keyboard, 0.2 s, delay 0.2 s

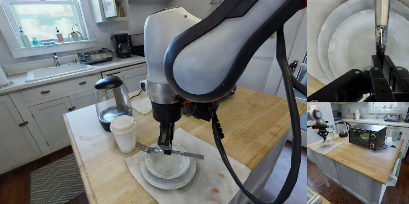R 21 325 321, 0 100 -1, -24 -1 -97, 10. Camera 407, -3 46 89, 100 7 0

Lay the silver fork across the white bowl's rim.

> a1 f1 x10
